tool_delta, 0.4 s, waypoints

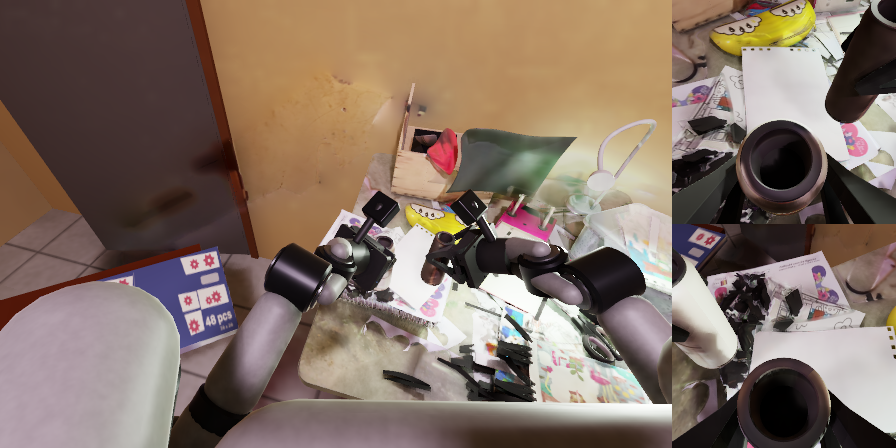R 192 457 398, -59 58 55, 68 0 73, 39. L 89 457 390, 60 58 54, 67 0 -74, 44. Base. Camera 618, 1 70 72, 100 -1 0

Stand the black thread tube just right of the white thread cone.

R500500500500500500461 L500500500500500500456 B480497491
